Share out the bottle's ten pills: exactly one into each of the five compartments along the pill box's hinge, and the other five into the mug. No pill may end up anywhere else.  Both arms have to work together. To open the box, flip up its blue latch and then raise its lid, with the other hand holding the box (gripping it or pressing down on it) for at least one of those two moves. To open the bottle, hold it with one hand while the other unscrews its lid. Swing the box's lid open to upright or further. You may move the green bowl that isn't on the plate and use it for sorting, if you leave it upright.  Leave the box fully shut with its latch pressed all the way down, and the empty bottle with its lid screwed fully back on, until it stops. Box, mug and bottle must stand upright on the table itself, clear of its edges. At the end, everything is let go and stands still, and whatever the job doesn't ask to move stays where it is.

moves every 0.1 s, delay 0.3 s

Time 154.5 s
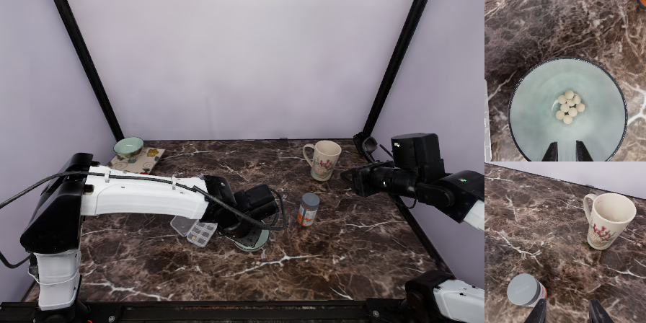C540 R567610365468556576593502538038 L499644341518591539589502454017

L502498500
hold
hold
hold
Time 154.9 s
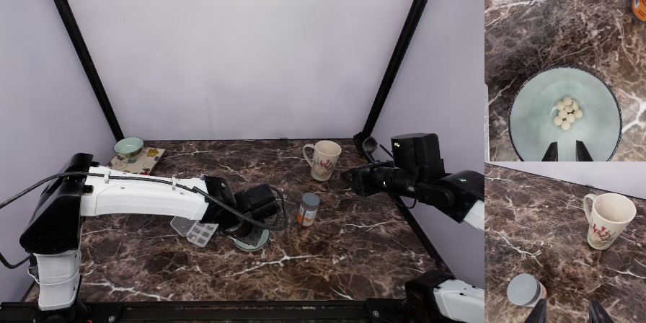C540 R567610365468556576593502538038 L500643342519589542589502455017

L504507508
L509514518
L511524522
L509530522
L504523517
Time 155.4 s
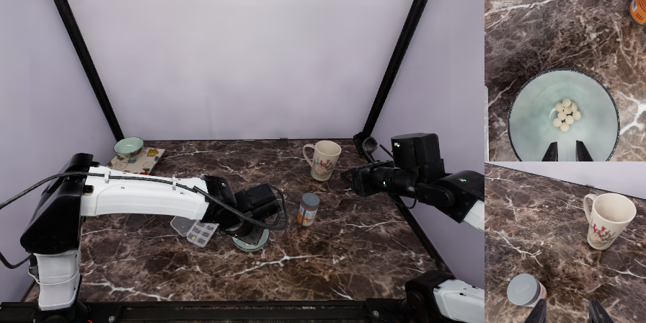C540 R567610365468556576593502538038 L501643342519588542589502455017

L503519511
L503516507
L502519506
L499520504
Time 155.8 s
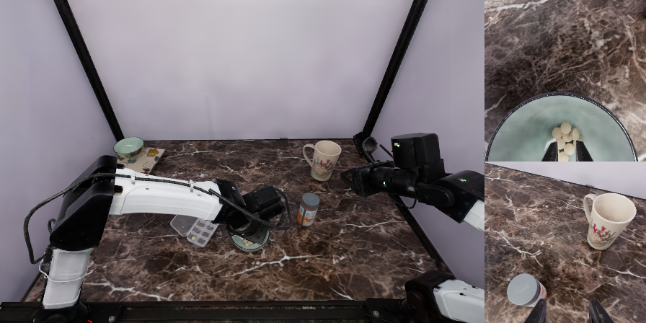C540 R567610365468556576593502538038 L504650348518589543590503457017

L495521501498502502500
L493520500498502502500
L492519500497502502500
L492519500497502502500
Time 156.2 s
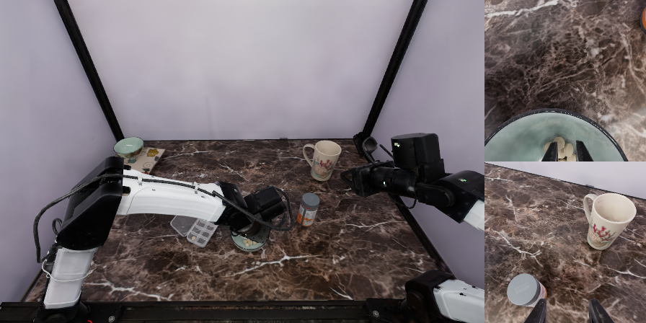C540 R567610365468556576593502538038 L506653349520587544590501457017

L493519500497502503500
L491519498497502503500
L490519497497502503500
L490516497497502503500
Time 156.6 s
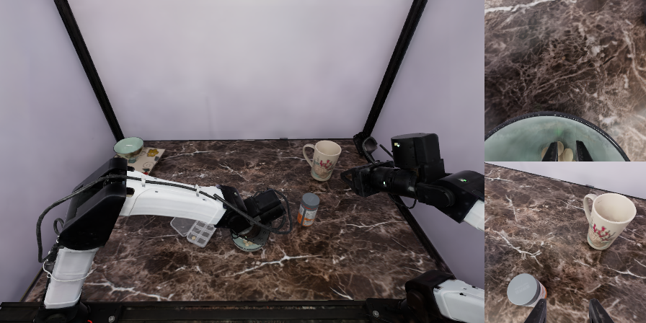C540 R567610365468556576593502538038 L506655349521587544590500456017

L491513497497502503500
L492510499498502502500
L492510499497502502500
L491510499497502503500
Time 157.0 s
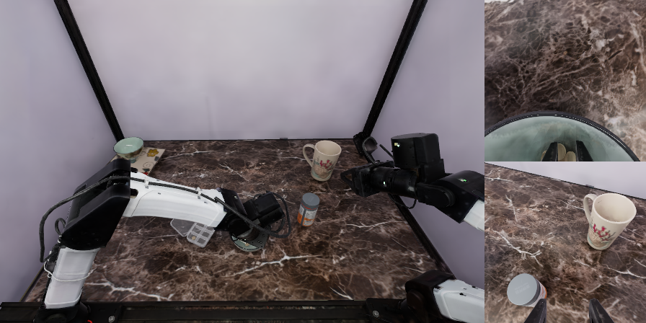C540 R567610365468556576593502538038 L506657349520587544590501456017

L491509499497502503500
L493508498498502502500
L494506499
L496505499
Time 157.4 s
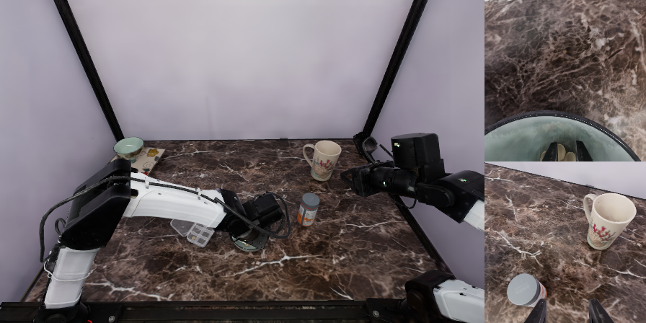C540 R567610365468556576593502538038 L506658349521588544590501456017

L495505498
L495504498
L494504498498500502491
L494504498498500502492
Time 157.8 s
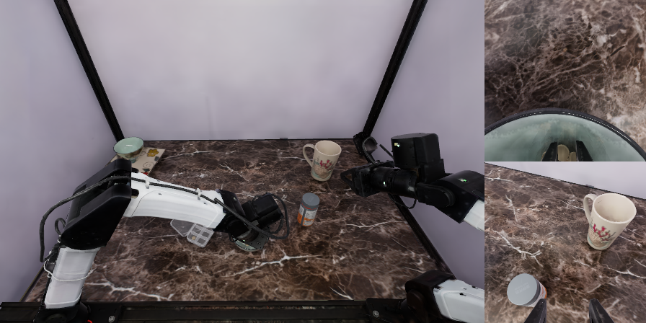C540 R567610365468556576593502538038 L505659349521588543589501455017

L494504498498500502495
L495505497498500502500
L495505497498500502500
L495505497498500502500
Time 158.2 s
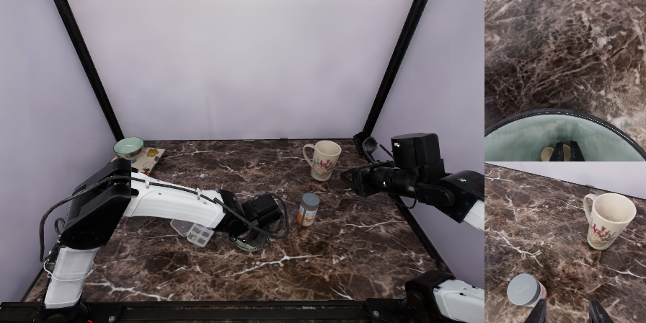C540 R567610365468556576593502538038 L505658349521587544589501455007

L495496498498500502500
L496487500498500502500
L495471499498503503500
L495455498497505503500
L495448493497512504500
L498441491497518502500
L499443490498521501500
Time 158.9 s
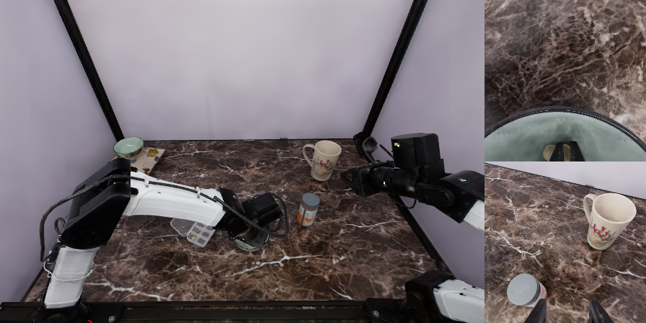C540 R567610365468556576593502538038 L504658349519589541589502454007

L499449491498521500500
L501461494499515500500
L502470497500509498500
L505474500501505497500
